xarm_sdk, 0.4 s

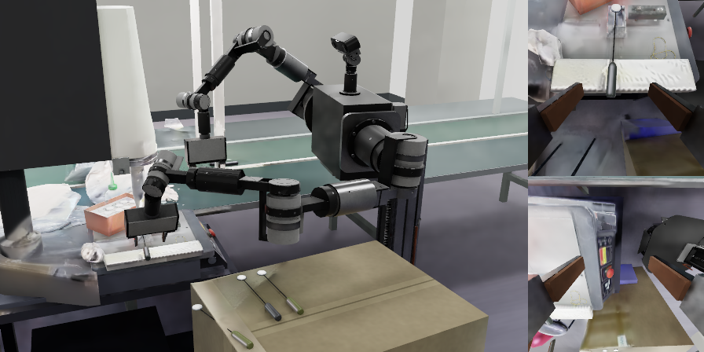R 556 -106 149, -1 9 -100, -99 -15 0, 74. L 769 262 122, 8 -61 -79, -99 -13 1, 74. Base. Camera 749 1786 865, -20 -92 -34, -98 21 0
right.set_servo_cartesian([556.0, -106.0, 149.0, -179.9, 5.0, -81.6])
right.set_gripper_position(850)
left.set_servo_cartesian([769.3, 262.4, 122.5, 179.6, -38.0, -82.3])
left.set_gripper_position(850)
base.move(0.0, 0.0, 0.0)

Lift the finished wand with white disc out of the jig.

right.set_servo_cartesian([555.9, -106.8, 148.3, -179.8, 4.6, -81.5])
right.set_gripper_position(396)
left.set_servo_cartesian([773.5, 256.2, 109.1, 180.4, -38.0, -83.7])
left.set_gripper_position(439)
base.move(-0.2, 0.0, 0.0)
